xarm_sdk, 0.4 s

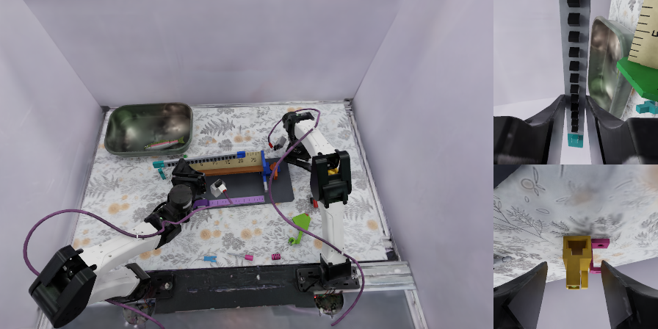R 421 -309 46, -3 -29 -96, 87 -47 12, 62. L 346 153 202, 97 -14 -19, -20 -1 -98, 22. Camera -81 -27 966, 48 -3 -88, -4 -100 1
right.set_servo_cartesian([421.1, -309.4, 46.2, 173.1, 15.5, 59.7])
right.set_gripper_position(562)
left.set_servo_cartesian([345.8, 153.4, 202.1, -101.2, -2.4, -97.8])
left.set_gripper_position(202)

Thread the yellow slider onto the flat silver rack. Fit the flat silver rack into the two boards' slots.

right.set_servo_cartesian([423.1, -318.2, 27.9, 173.1, 15.4, 59.5])
right.set_gripper_position(571)
left.set_servo_cartesian([346.0, 153.2, 202.2, -101.1, -2.5, -97.8])
left.set_gripper_position(0)
